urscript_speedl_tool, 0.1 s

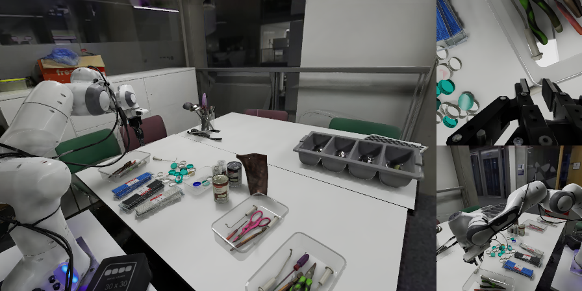R -492 489 1168, 13 98 -14, -55 19 81, 23. Camera 627, -3 41 91, 100 7 0

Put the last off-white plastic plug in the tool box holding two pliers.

speedl(in_tool([-0.100, -0.004, 0.007, -0.13, 0.10, 0.72]), a=5)
rq_move(187)
